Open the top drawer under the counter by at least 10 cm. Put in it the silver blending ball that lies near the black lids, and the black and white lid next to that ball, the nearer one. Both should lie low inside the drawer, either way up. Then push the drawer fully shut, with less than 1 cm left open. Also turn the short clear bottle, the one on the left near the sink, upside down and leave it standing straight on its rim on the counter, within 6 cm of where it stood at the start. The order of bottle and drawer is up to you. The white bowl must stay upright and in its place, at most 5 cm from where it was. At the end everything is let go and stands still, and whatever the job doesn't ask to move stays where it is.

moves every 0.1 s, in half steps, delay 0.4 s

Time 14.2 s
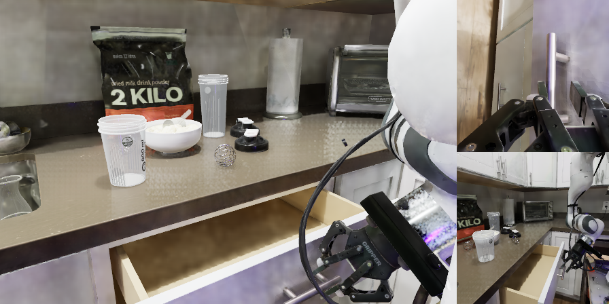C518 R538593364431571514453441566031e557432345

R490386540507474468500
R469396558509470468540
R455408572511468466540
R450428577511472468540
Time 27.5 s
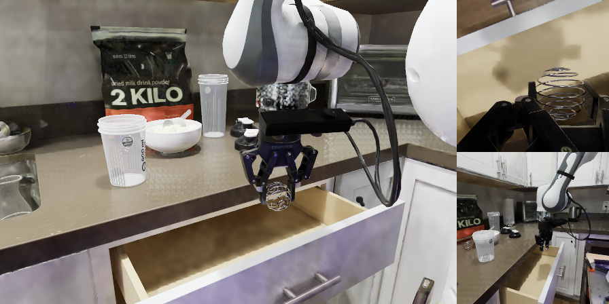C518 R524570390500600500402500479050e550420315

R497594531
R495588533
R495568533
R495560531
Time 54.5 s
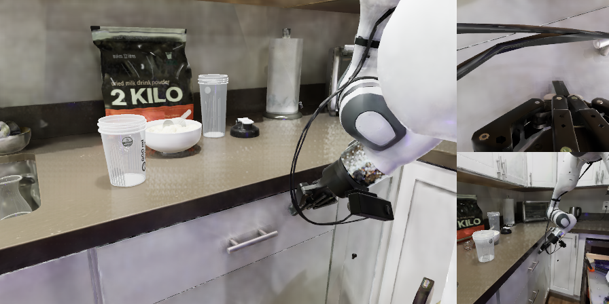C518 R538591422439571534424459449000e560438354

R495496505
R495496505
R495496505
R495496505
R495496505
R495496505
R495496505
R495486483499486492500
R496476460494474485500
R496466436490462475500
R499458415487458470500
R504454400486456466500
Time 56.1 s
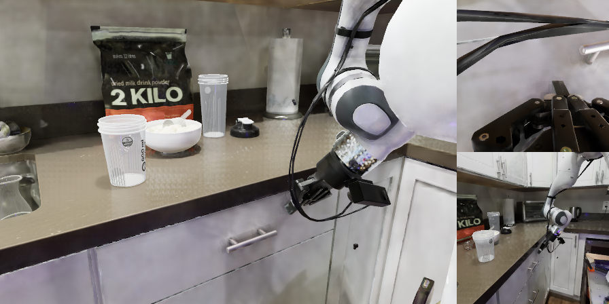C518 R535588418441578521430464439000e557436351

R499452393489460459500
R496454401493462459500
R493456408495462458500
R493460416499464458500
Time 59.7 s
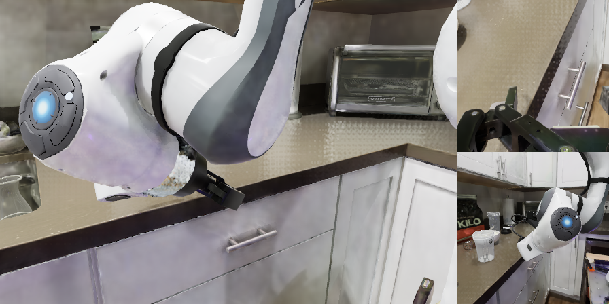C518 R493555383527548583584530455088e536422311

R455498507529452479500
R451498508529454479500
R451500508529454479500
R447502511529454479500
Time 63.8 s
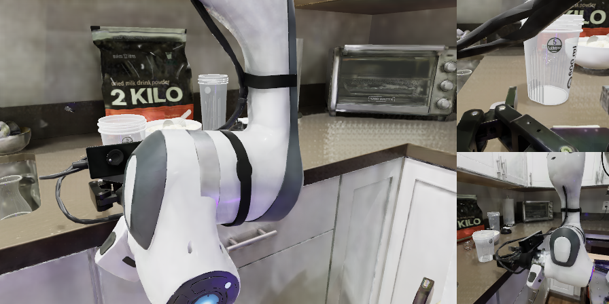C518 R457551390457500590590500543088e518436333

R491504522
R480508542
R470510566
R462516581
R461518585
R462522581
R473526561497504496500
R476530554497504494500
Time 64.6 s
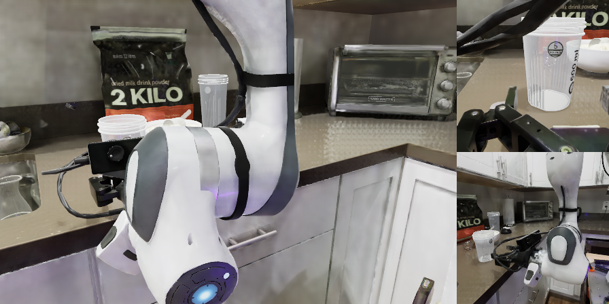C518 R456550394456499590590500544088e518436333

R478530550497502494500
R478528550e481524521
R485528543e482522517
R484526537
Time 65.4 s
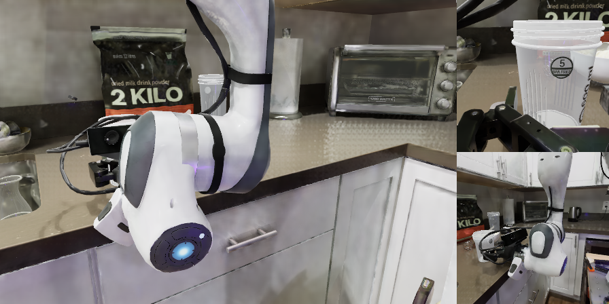C518 R450550408456499590590501544088e518438336

R482526529
R486526525e477520510
R487526520e477520508
R488526516
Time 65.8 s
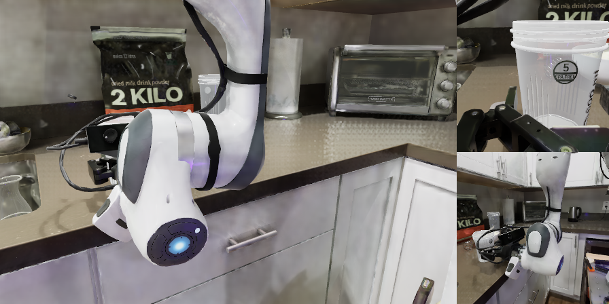C518 R448550410456499590590501544088e517438337

R490526512
R494526513
R494526513
R496522511
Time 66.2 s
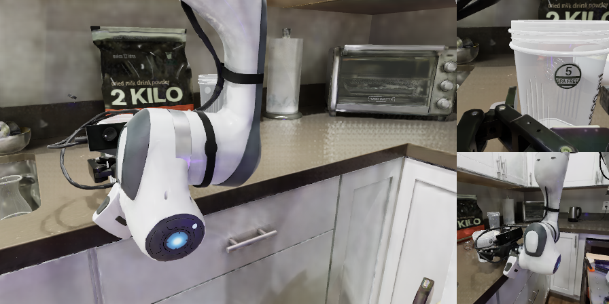C518 R447550412456499590590500544088e517439337

R495516509
R497510505
hold
hold
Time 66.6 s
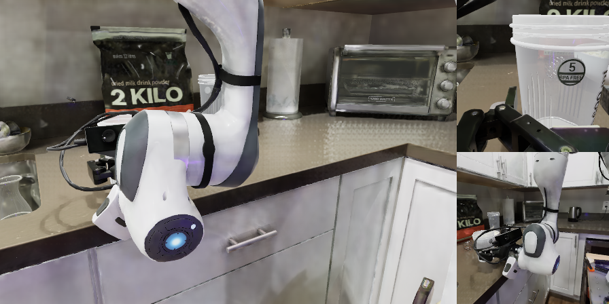C518 R447552413456500590590500544088e516439337

R500494498
R502494498
R502494498
R502494498
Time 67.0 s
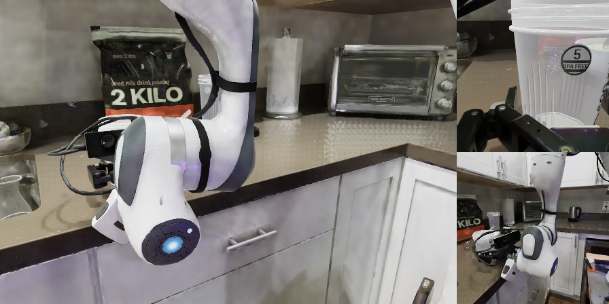C518 R446554414457501590590500543088e514441338

R502494498
R502494498
R502494498
R502494498
R502494498500500500460
R504496497500500500460
R504498497500500500460
R504500497500502500460
R504500497500502500460
R504500497500502500460
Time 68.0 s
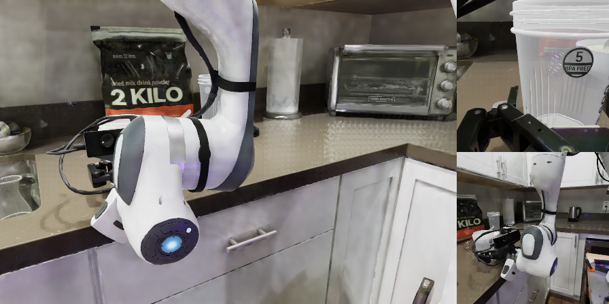C518 R446553414457500590590500543082e514441338

R504500497
hold
hold
hold
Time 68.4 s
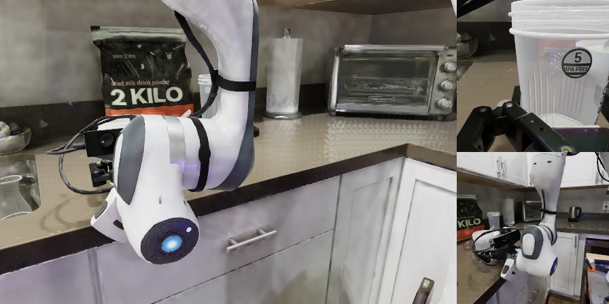C518 R446553414457500590590500543078e514441338

R500484500500500502490
R500468500499500504490
R508436489493500519490
R516410475485500533490
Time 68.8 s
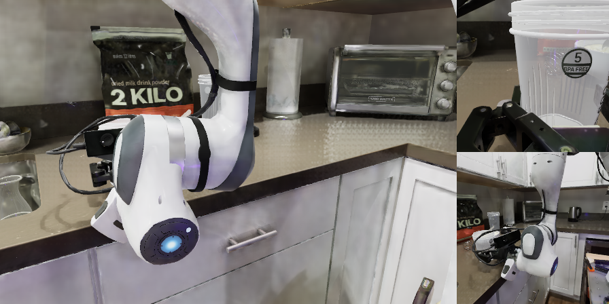C518 R446553414457501590590500543078e514441338

R526394461477498544490
R535388454474498551490
R535414466462498579490
R529446481450500605490
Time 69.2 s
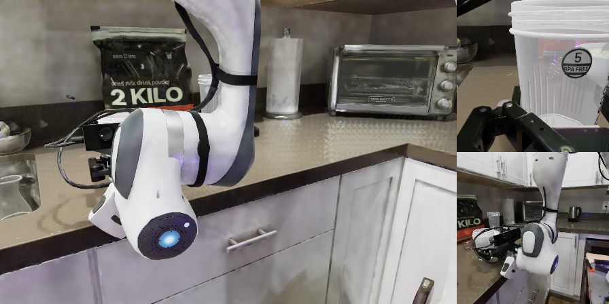C518 R446549413458500591590503542078e517438335

R519476495441500625490
R513494504434500634490
R505502507433500636490
R501500508433500638490
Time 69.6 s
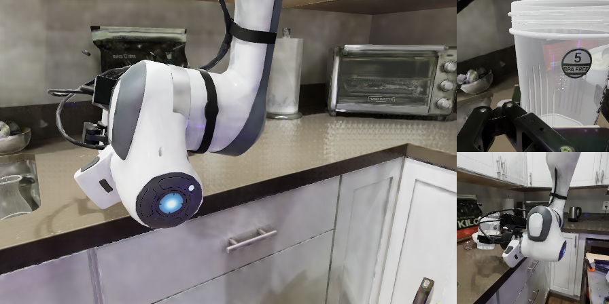C518 R449536407457500590585534541078e525429326

R499498508433500640490
R497496509433500640490
R497496509433500640490
R497496509436500642490
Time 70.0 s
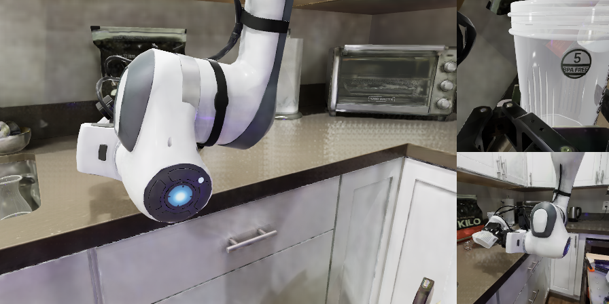C518 R451534406457501590544588520078e528427324

R497494509436500642490
R499494508436500642490
R499494508437500640490
R499494508437500640490
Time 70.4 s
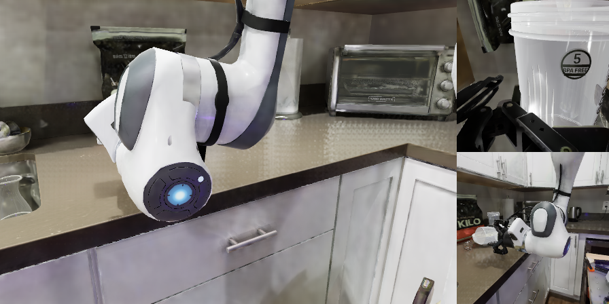C518 R451535406457501590477596488078e529427324

R497500509450500615490
R497506509462500591490
R497518509477500558490
R496530511488500536490
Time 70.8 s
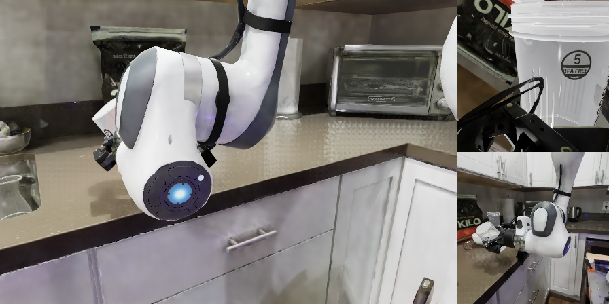C518 R451535406457502590419542461078e530427325

R494534515493498521490
R490532512496498515490
R488528512498498512490e503534570
R486522512500498510490e505534570
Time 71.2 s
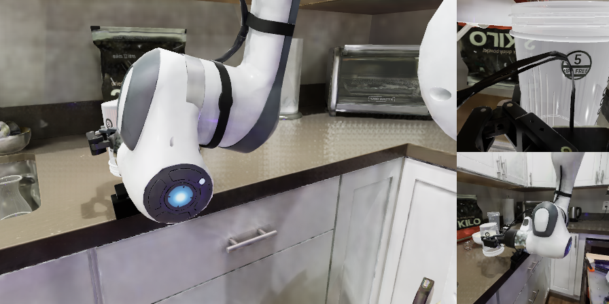C518 R452536405458502591410507458078e531428328

R486518514502498510490
R488520516501498508490
R486520514501498506490
R484514513
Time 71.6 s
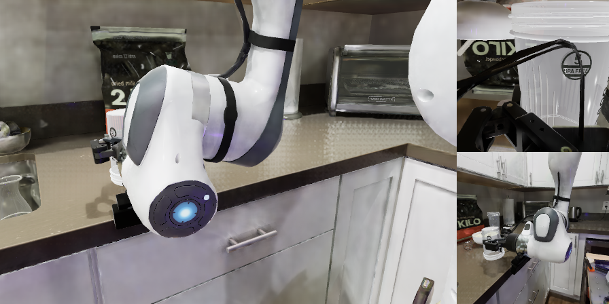C518 R452540405457502590410503457078e531430333

R484508515503500506490e508528551
R484502517503500506490e509524545
R485500519
R485500519
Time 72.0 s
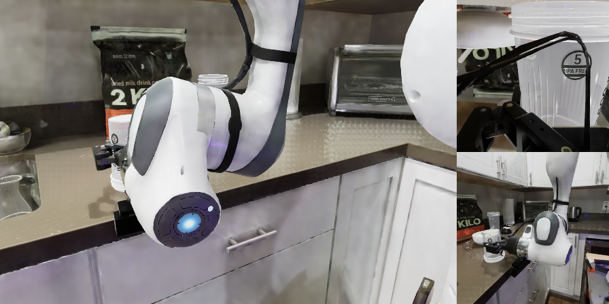C518 R453543405457502590410502457078e531432339

R484498517
R486500514
R492502511
R495504505
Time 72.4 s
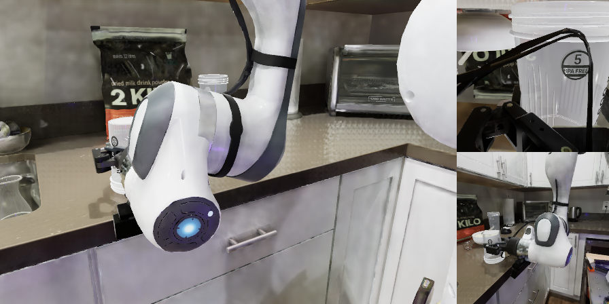C518 R452544405457502590410501457078e532433341

hold
hold
hold
hold
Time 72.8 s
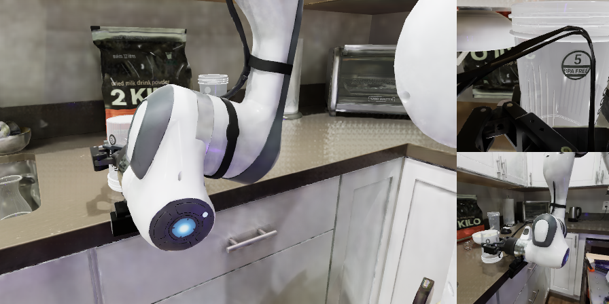C518 R451544407457500590410500457078e532435344

hold
hold
hold
hold
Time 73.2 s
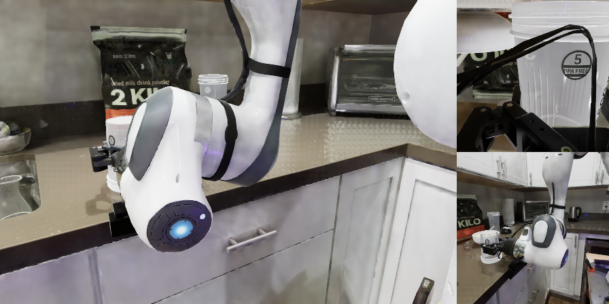C518 R450544407457500590410500457078e532436345

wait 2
R502498498500500500514
R502496498500500500510
R502494498500500500510
R502492498500500500505
R508486487e517490493
R514482473e520484485
R523478466
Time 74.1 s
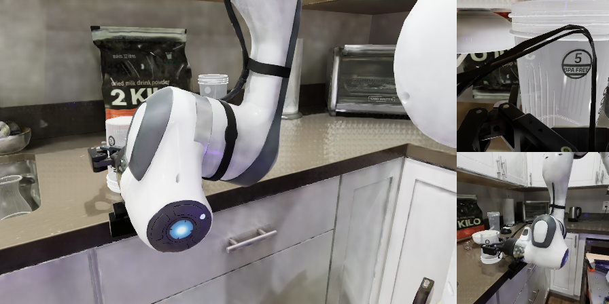C518 R450544407457500590410500457086e532436345

R530476463
R535470454
R540464445e519462442
R541462443e520460436
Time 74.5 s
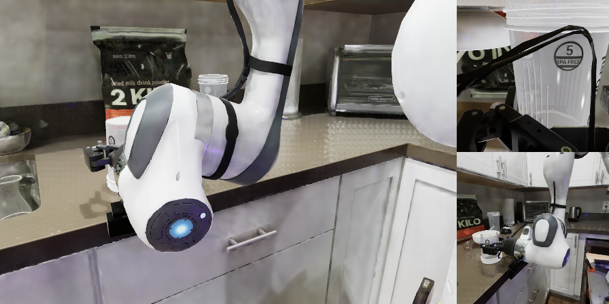C518 R450543405456500590410500456088e533435344

R542464447
R540468457
R535470464
R525476478501502506500e515480465
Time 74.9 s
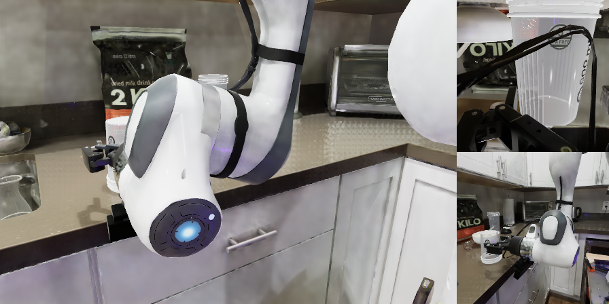C518 R453540398456501590410501456088e535431339

R522480484501502506500e519486477
R521484491499502506500
R519486491499504506500
R517484489499502506500e519494493
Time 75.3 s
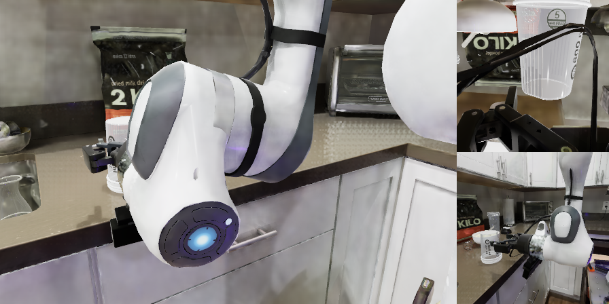C518 R457537389456501590410503456088e537427332

R512482486499502508500e522494498
R515482490499502508500
R513486494499504506500
R508488499499504506500e519504519
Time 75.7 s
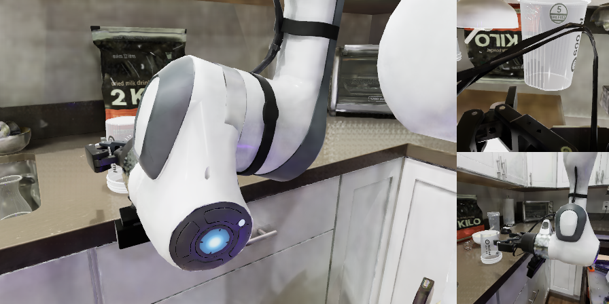C518 R459536388456501590410503456088e539426330

R504488501501504506500e516506522
R503490506501504506500
R501494504499504506500
R497496505499502504500
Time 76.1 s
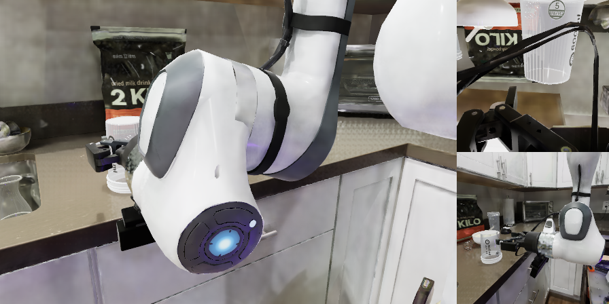C518 R460535385455501589411503455088e541425329

R497496505
R497498505
R496498503
R494498503
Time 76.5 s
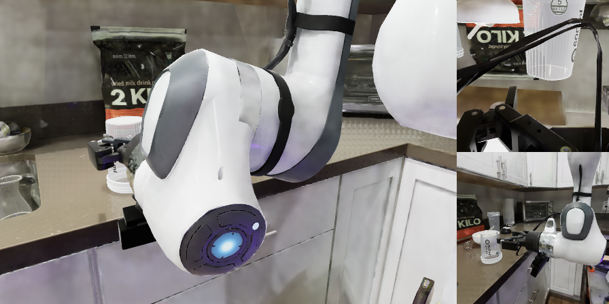C518 R461534385456500590410502456088e542425329

R494498501
R496498503
hold
hold
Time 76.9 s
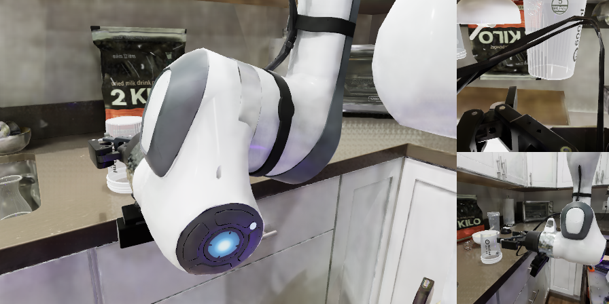C518 R461534385457500590410500457088e543425331

hold
hold
hold
hold
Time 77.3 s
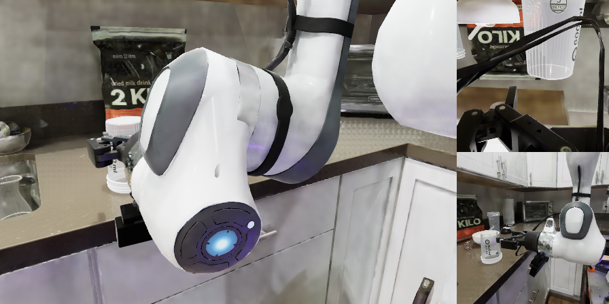C518 R461533386457500590410500457088e543426331

hold
hold
hold
hold
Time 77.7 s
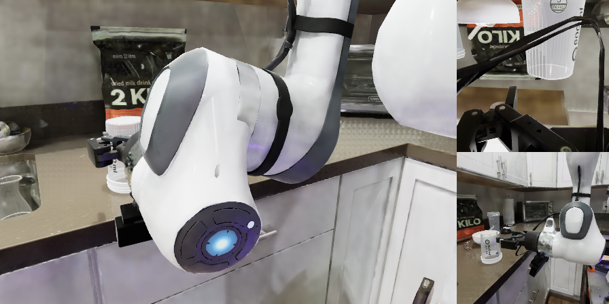C518 R461533386457500590410500457088e543426331

hold
hold
hold
hold
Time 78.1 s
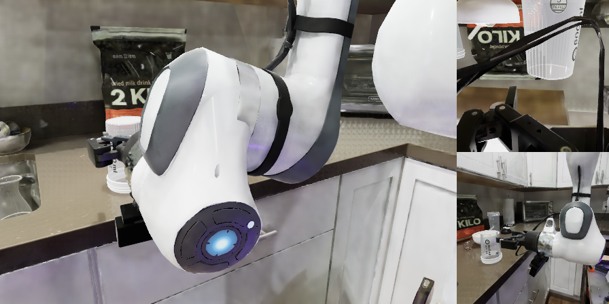C518 R461533386457500590410500457088e543426331

done
